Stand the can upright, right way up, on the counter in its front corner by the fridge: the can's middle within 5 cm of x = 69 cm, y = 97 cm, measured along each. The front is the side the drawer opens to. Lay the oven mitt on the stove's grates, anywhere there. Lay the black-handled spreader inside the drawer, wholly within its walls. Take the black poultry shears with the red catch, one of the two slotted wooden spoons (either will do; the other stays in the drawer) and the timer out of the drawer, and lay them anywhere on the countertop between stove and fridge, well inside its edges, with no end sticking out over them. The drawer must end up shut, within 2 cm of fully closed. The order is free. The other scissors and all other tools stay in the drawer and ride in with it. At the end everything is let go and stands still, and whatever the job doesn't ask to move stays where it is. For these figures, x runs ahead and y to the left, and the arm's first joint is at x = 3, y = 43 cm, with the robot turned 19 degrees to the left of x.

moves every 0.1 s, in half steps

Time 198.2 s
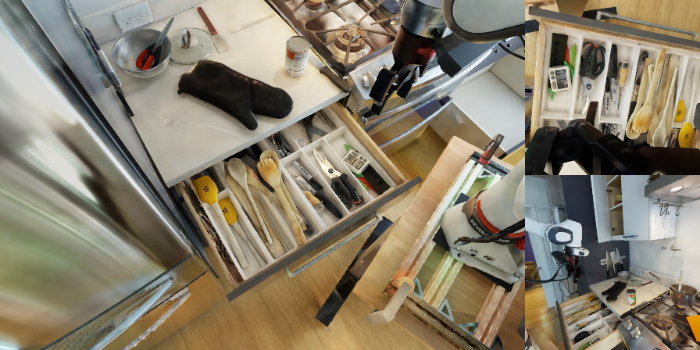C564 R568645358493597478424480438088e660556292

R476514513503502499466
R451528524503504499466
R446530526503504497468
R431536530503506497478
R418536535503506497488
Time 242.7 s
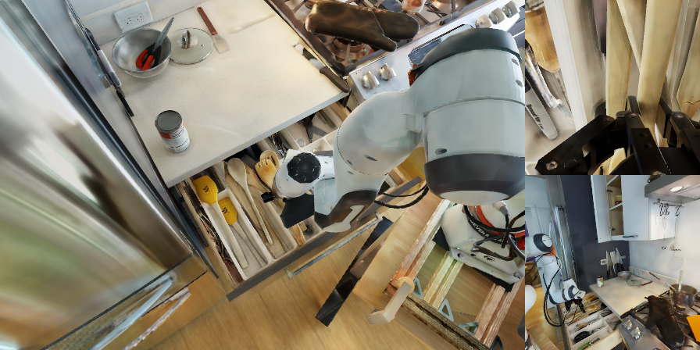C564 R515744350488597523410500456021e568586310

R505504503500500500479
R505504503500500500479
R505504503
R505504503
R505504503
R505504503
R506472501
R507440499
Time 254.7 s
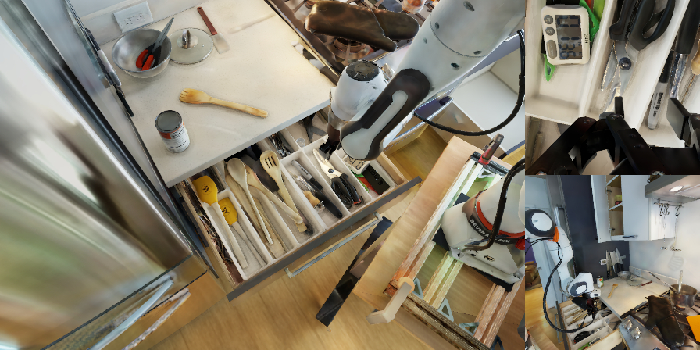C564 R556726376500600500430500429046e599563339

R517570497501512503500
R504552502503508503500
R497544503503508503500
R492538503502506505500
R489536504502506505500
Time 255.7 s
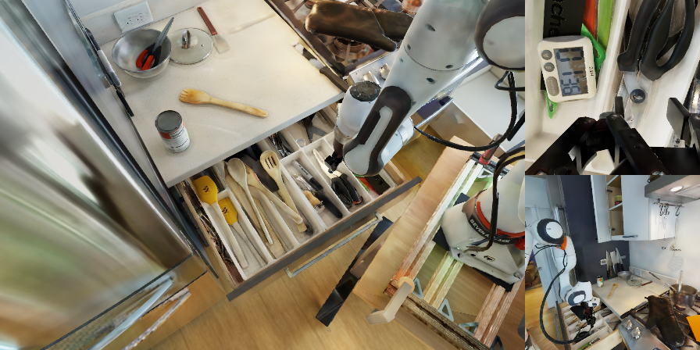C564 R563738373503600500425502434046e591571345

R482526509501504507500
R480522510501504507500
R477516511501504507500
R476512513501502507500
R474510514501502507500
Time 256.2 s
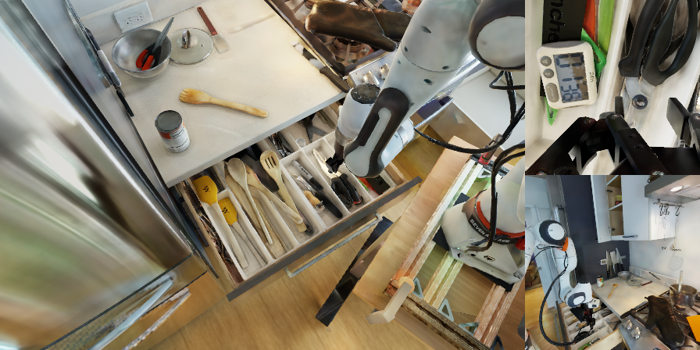C564 R564739373503600499424502435046e591572346

R474510514501502507500
R479510512
R487510509
R494508504
R499504502
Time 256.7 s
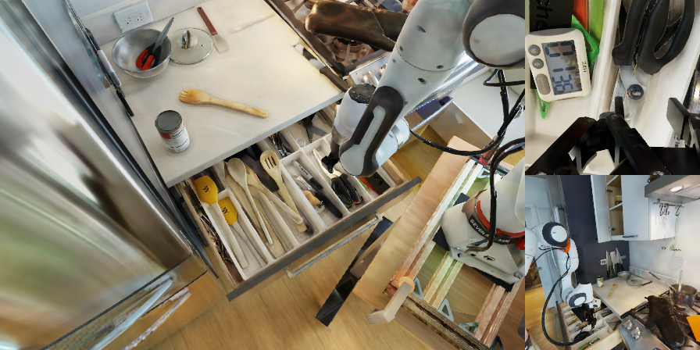C564 R561741374500600500423500436046e590574348

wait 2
R503496499
R503496499
R503496499
R503496499
R503496499
R501496498
R501496498
R501496498
R501496498
R501496498
R501496498
R501496498
R501496498
R503496499
R503496499
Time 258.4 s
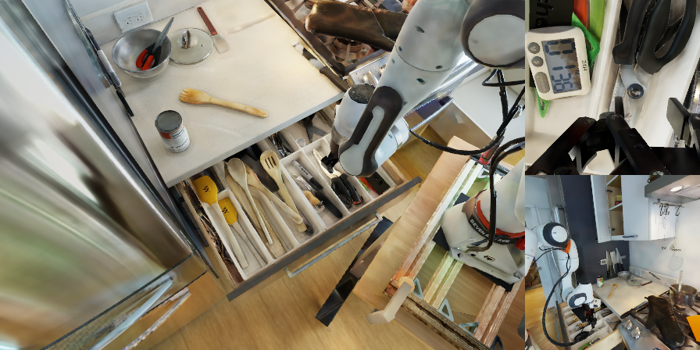C564 R561741375500600500424500435046e590574349

R503498499
hold
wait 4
R497526497501498498500
R496546494
R494552493
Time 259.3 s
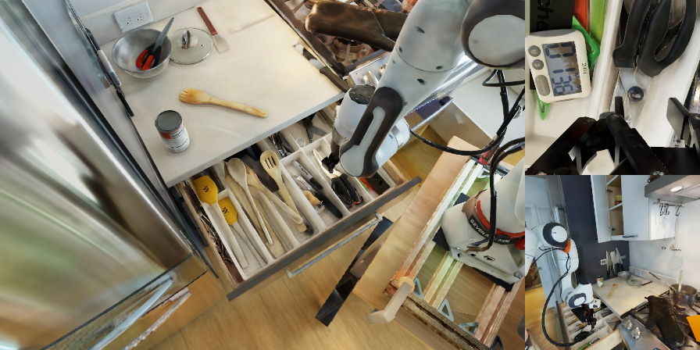C564 R561742374500600499424500435046e589575349

R493562497500496500500
R490566502
R486556507
R487554509
R489552510
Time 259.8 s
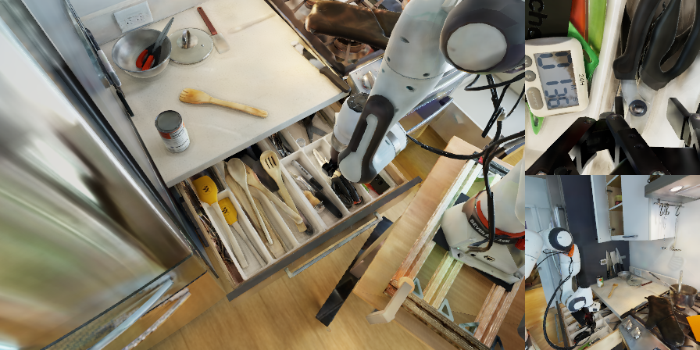C564 R562748373501600499425500434046e586580351

R489550510
R490544508
R490542508
R490542508
R490542508
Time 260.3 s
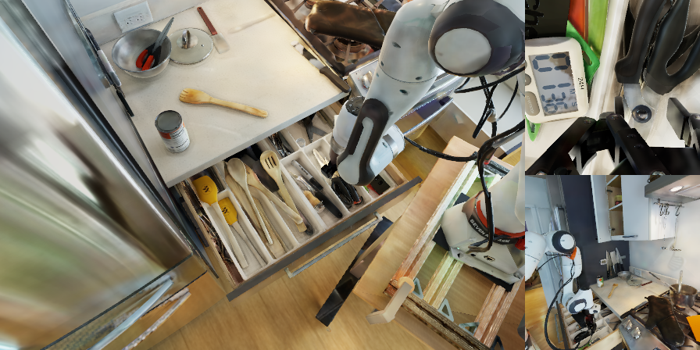C564 R562751373501600500425501434046e584583353

R490544508
R490542508
R490536507
R489532506
R489526506
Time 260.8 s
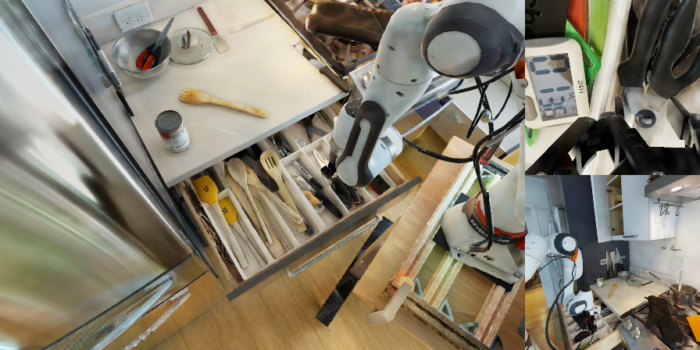C564 R563754373501600500424501434046e583585354

R489524506
R489524506
R491522505
R495518502
R497512501
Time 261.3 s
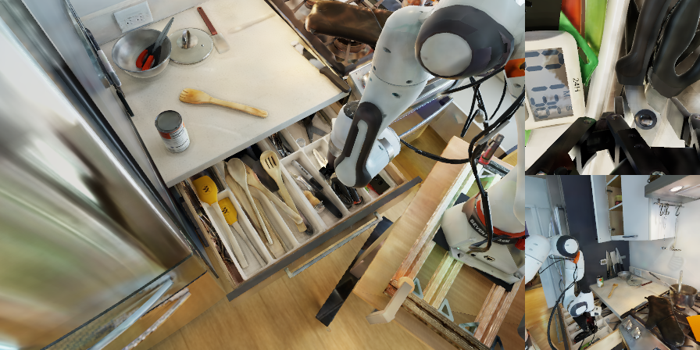C564 R561757374500600500425500434046e582588356

R498504499
hold
hold
R500500500500500500460
R500500500500500500460
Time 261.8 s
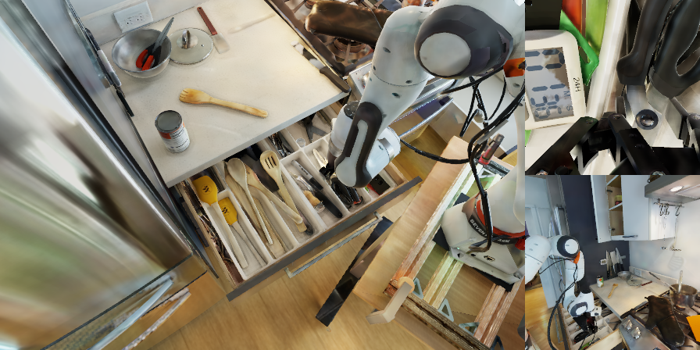C564 R561757374500600500425500434044e582588357

R498502499500500500460
R493504492500498500466
R493504492500498500466
R493504492500498500466
R493504492
R493504492
R493504492
R493504492
R486496487500484500490
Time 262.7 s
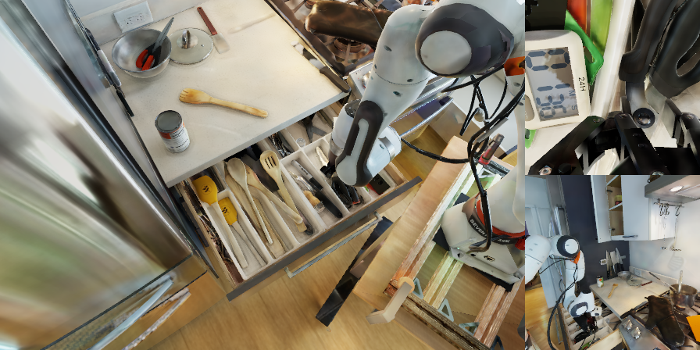C564 R562756375500600500425500434034e583588357

R477488483500470500490
R477456483500472500490
R483424485501482498490
R490376489501492498490
R498334490
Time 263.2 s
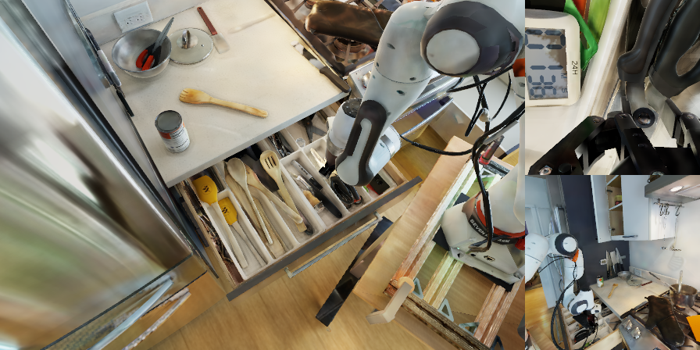C564 R559752374499600499433499426034e584584354

R502348492
R503330493
R507322494
R517358486
R510356493
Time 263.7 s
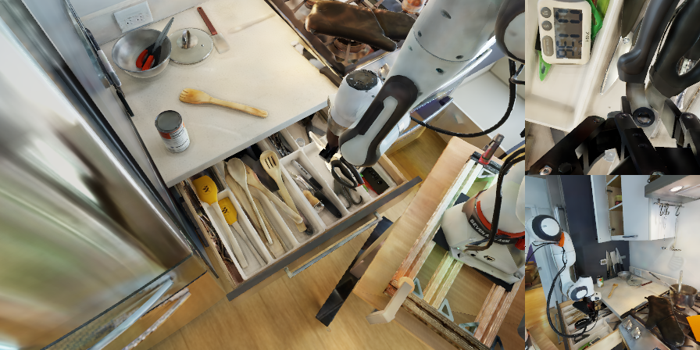C564 R556729377498600501435500424034e596566342

R501352503
R485370522
R471386533
R458406542
R468436527
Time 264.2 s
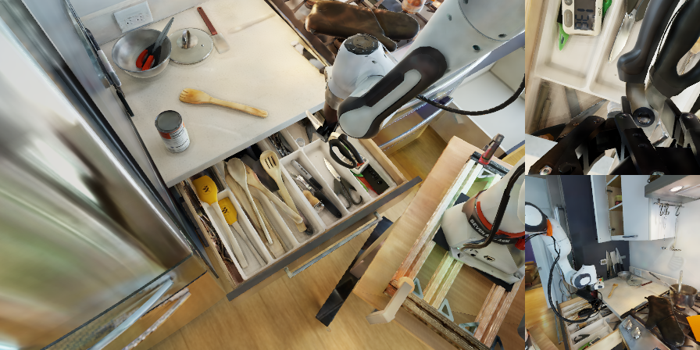C564 R551713384498600501435500424034e606558335

R463456533497504497490
R459470541
R450478552
R460486543
R456490548497502497490
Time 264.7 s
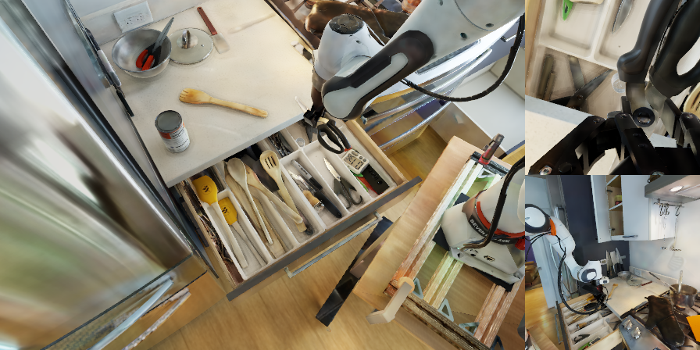C564 R542708394497600502434500425034e604560337

R453494553
R446492563
R457490550
R453490553497500497490
R449490553
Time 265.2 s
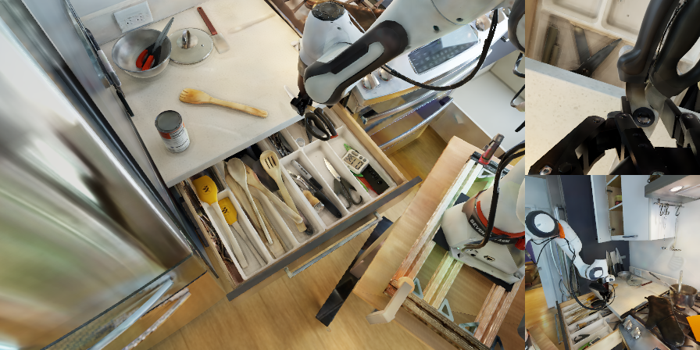C564 R535708405497600503434501425034e599565342

R441488561
R452488546
R450490552496500498490
R446490554
R439488560
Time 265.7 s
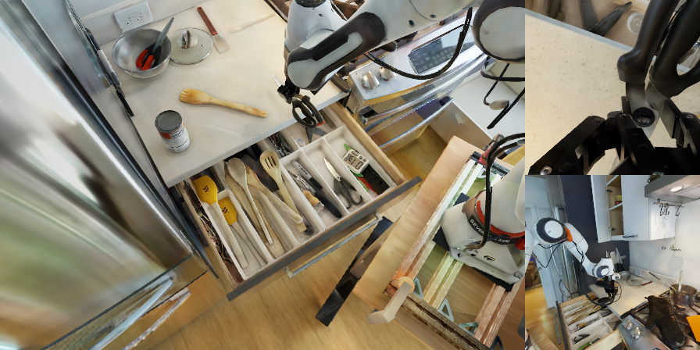C564 R525708417497600504435501424034e593571348

R448488546
R443488546
R440488549496498500490
R432486557
R442486544
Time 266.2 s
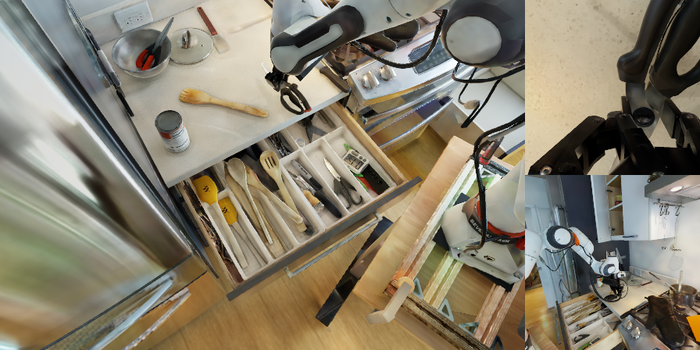C564 R516709429496600506435502424034e588579354

R440488545
R434488547494500499490
R426486554494500499490
R435486540
R441502532
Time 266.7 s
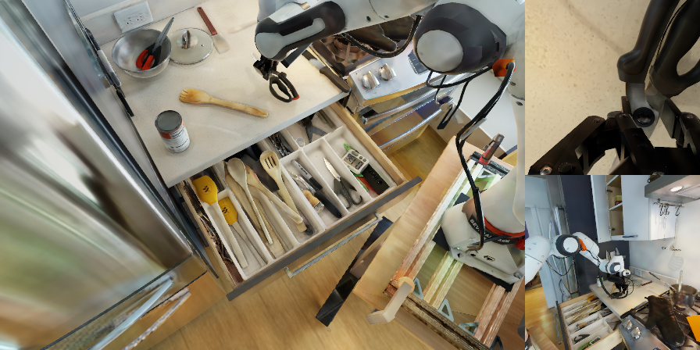C564 R508709441497600506435502424034e584589360

R447516524494500499490
R450522517493500501490
R456518510493500501490
R462514500493500501490
R469508490493498501490
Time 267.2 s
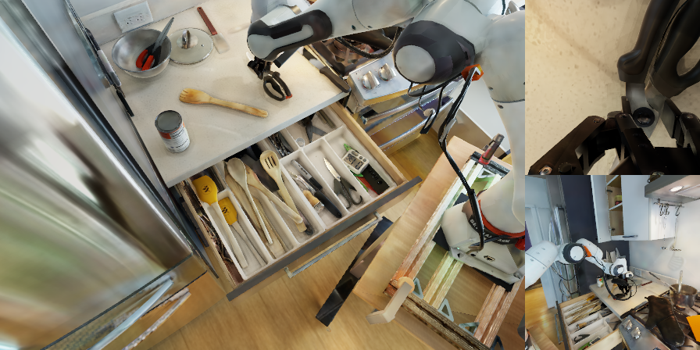C564 R504716447497600506435503424034e581599364

R473504483493498501490
R477500478493500501490
R477492478493500501490
R477492478493500501490
R477492478495500502490
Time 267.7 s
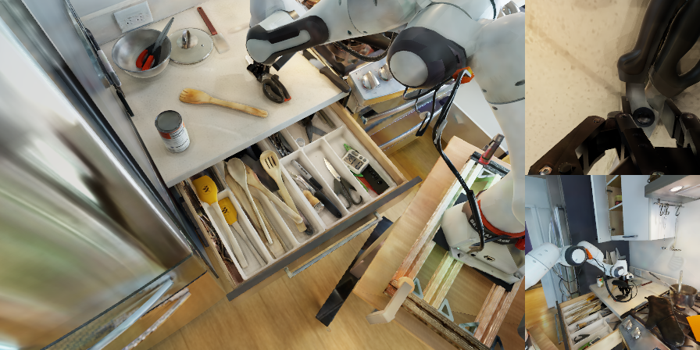C564 R503719447497600506435503424034e580603365

R480496477495500502490
R480496476493500501490
R480496476493500501490
R480496476493500501490
R480496476493500501490
R480496476493500501490
R482496476493500501490
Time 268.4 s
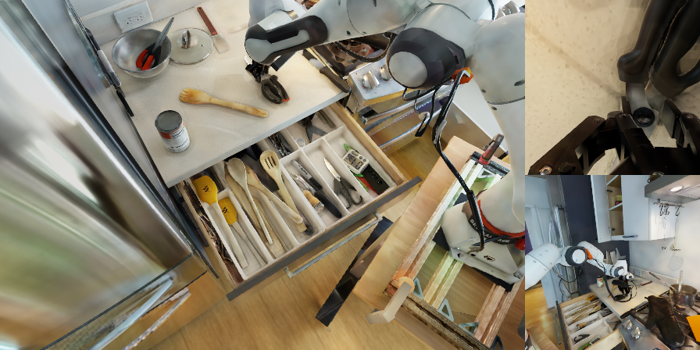C564 R502720446496600505435501424034e580603365

R489496482
R494496489
R498496495
R501496498
R502496501
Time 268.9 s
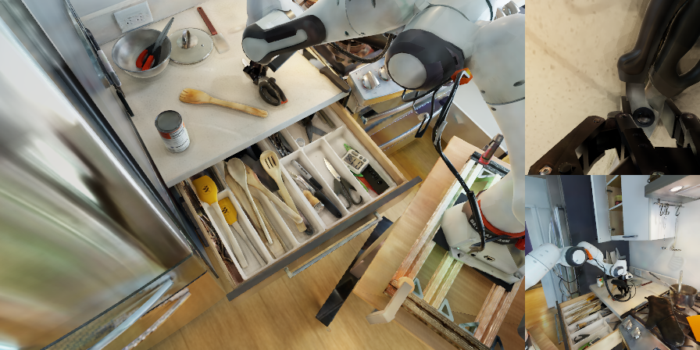C564 R501720444496600502435499424034e579604364

R503496503
R503496503
R503496503
R503496503
R503496503
R503496503
R501496503
R500496500
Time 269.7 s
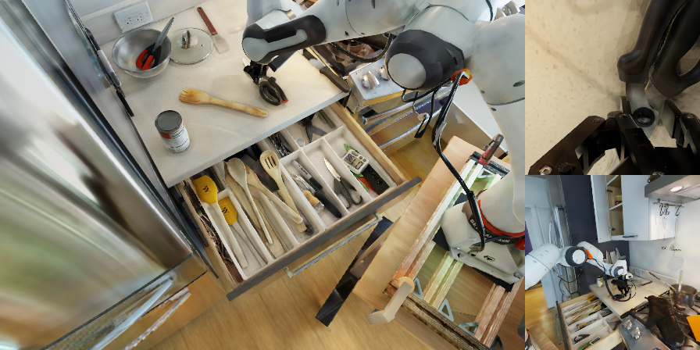C564 R501719445496600503435500424034e579604364

hold
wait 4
R501498498500500500518
R501498498500500500518
R501498498500500500518
R503498499500500500511
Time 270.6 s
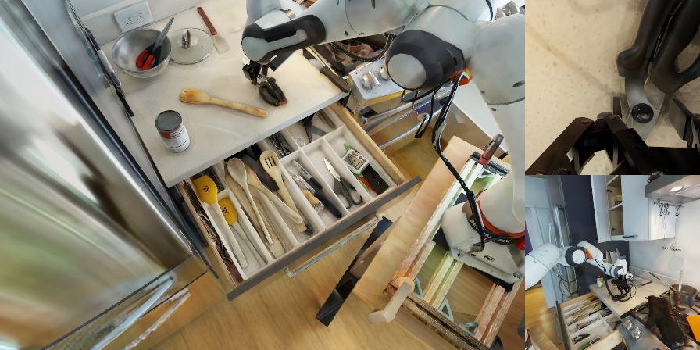C564 R500719445496600503435500424051e579604364

hold
R503502497
R503504497
R503504497
R503502497
R503502497
R503502497
R503502499
R501472498
R500440500
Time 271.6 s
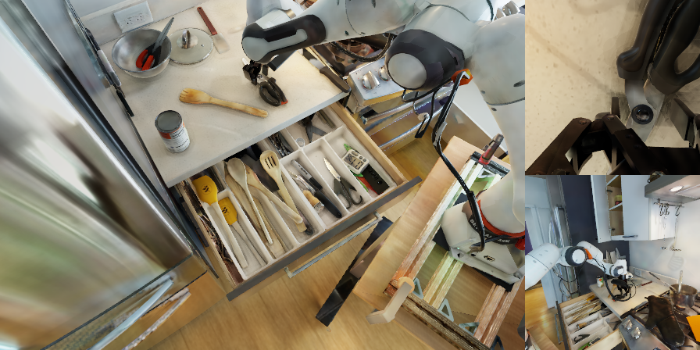C564 R501719445496600503435500424052e579603364

R520404500500502500493
R540380499499502497493
R570404497497506497495
R591438494494510495500
R604472491494512495500
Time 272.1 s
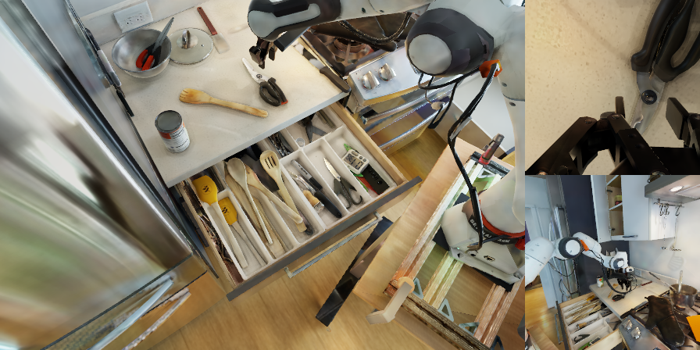C564 R508702446498600503433501426045e584591361

R608494491492512494500
R607500492493512497500
R602498494493512497500
R599494495495512497500
R596492498496512498500
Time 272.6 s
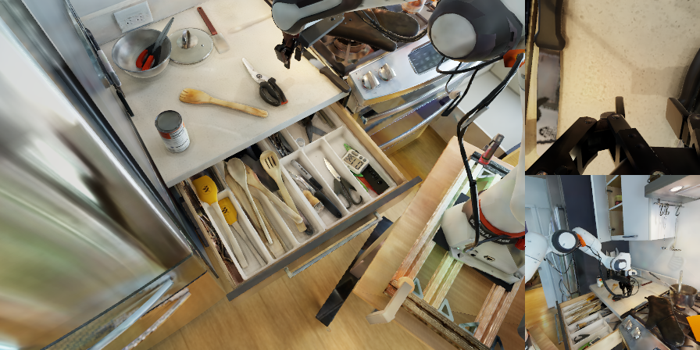C564 R529702446503600497426501432045e590583361

R594492497496512498500
R591492498496512498500
R586492500496510500500
R574492501497508501500
R561492502499508502500
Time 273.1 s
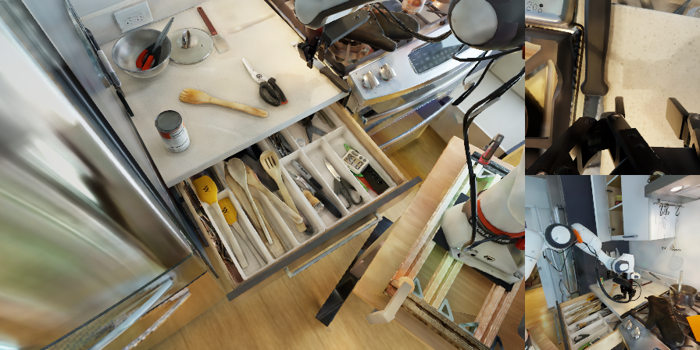C564 R547702446506600493422500438045e596578360

R537492502
R526492501501504503500
R520494505
R519494507501502503500
R520494509
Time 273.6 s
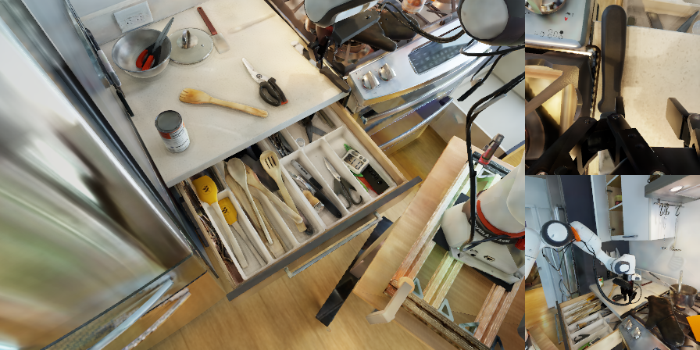C564 R553702445507599491420500440045e598576359

R517494510501502503500
R515494509
R514494509502502501500
R514494509
R509494509
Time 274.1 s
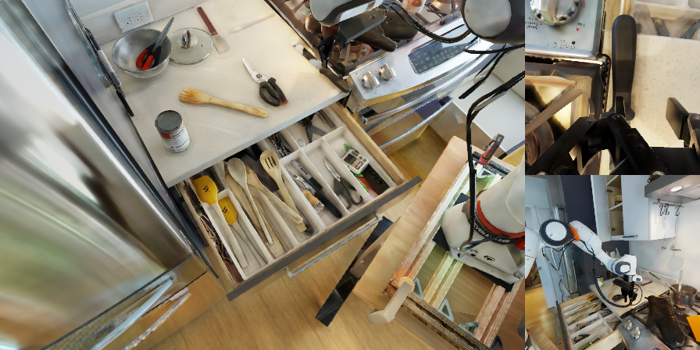C564 R557702445508599490419500441045e599575360

R503494508
R498492510
R496492509
R495492511
R496494509
